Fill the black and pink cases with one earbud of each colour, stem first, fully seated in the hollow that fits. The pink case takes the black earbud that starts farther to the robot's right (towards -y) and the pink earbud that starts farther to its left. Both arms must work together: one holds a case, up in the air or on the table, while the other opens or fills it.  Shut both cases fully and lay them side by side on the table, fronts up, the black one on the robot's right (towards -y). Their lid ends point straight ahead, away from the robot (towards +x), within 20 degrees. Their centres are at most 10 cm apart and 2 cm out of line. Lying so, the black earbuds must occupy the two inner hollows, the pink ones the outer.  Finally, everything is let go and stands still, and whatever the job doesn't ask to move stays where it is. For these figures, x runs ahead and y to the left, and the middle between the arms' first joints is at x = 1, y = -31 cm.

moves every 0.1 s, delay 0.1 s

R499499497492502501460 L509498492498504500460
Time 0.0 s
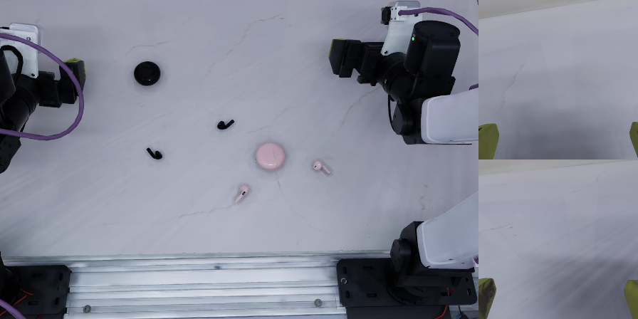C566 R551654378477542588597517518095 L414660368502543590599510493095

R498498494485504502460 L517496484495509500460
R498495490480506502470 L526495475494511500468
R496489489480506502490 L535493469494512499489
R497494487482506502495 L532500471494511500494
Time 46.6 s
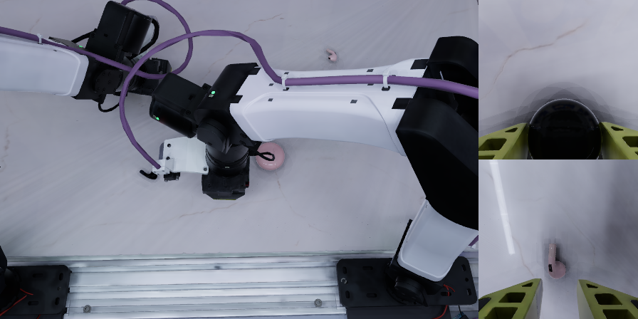C566 R492667313489599505505496600026 L455676371512581557598500480050

R497479528511525518518
R496479530512526519518
R494478533513526520510
R492478535514526520500
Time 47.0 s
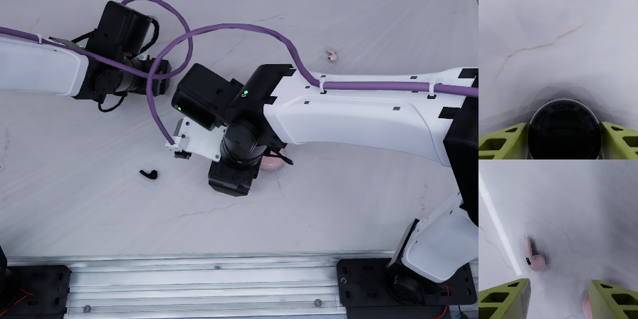C566 R494666318481597515529491595044 L455676371512581557598500480050

R492480536514526521500
R493480537514526521500
R493481537515526522500
R492480538515526522500
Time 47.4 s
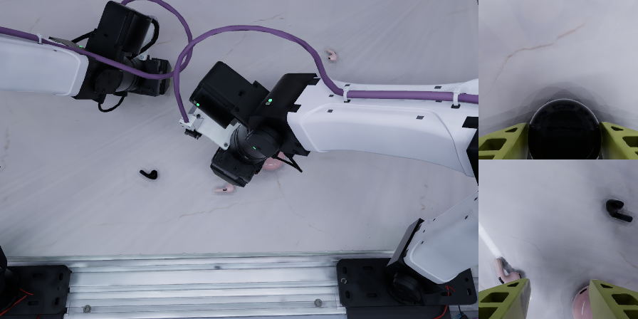C566 R495666324475593526549489586044 L455676371512581557598500480050

R491480538516527522500
R491480538516526522500
R490478533514520519500
R491478531514519519500
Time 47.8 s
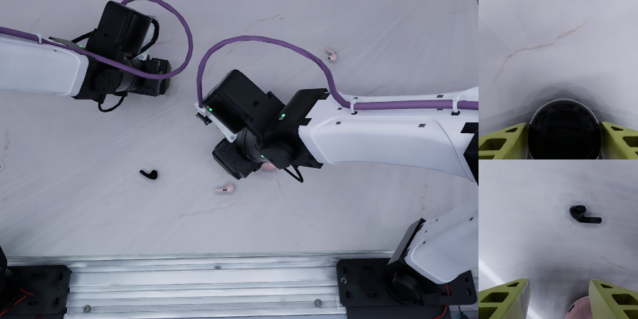C566 R496669331472587540570490571044 L455676371512581557598500480050

R491478530514518518500
R493481528514518517500
R492479524512514514500
R491481523512514514500
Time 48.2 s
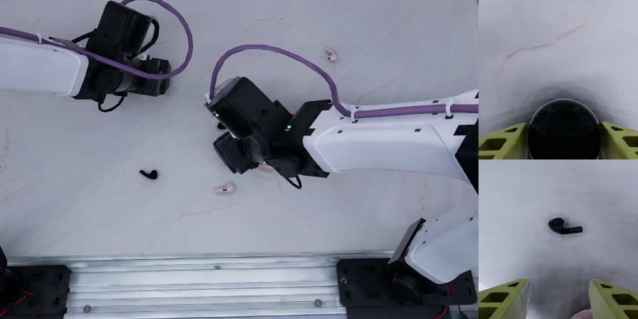C566 R496669335470581550580493559044 L455676371512581557598500480050

R492484521511514514500
R494489519511515514500
R493491517510514513500
R492489515509511511500
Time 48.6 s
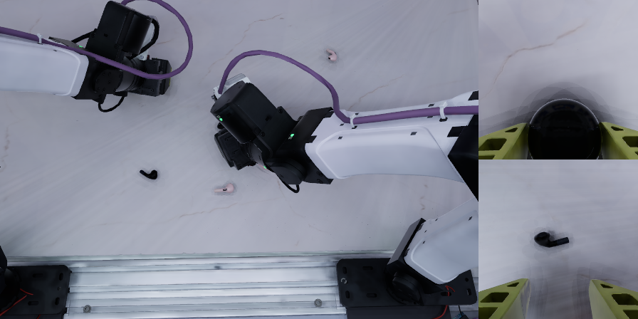C566 R497669338471577557586496550044 L455676371512581557598500480050

R491485514509507509500
R491483514508505507500
R492484512507503506500
R493486511506503505500
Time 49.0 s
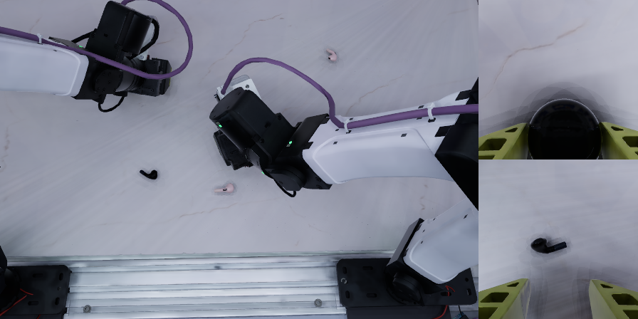C566 R496669339471574560589498545044 L455676371512581557598500480050

R493486510506502505500
R494488509505502504500
R495490506504501503500
R496493504502501502500
